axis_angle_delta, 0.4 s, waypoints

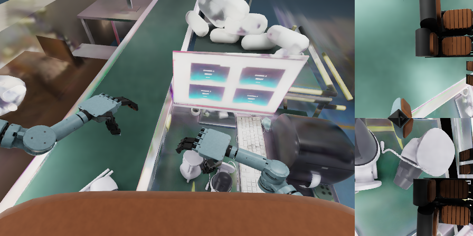R 352 -67 136, -6 2 -100, -78 -62 4, 107, tips -79 -55 120, -107 -175 112, -83 -188 109, -14 -81 61, 5 -91 52. L 473 249 216, -18 -4 -98, 97 -15 -17, 122, tips -79 56 118, -108 192 102, -82 203 99, -12 82 60, 8 91 52. Base. Camera 62 3 775, 62 2 -79, 1 -100 -1

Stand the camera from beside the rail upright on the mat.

right position: 0.1 -0.5 0.2; rotation: 0.77 0.64 -0.03 13.3; gripper: 11.0; thumb: 0.0 0.0 0.0; middle: 0.0 0.0 0.0; ring: 0.0 0.0 0.1; little: 0.0 0.0 0.0
left position: 0.0 0.0 0.0; gripper: 12.4; thumb: 0.0 0.0 0.0; index: 0.0 -0.1 0.1; middle: 0.0 0.0 0.0; ring: 0.0 0.0 0.0; little: 0.0 0.0 0.0
base: 0.0 0.0 0.0
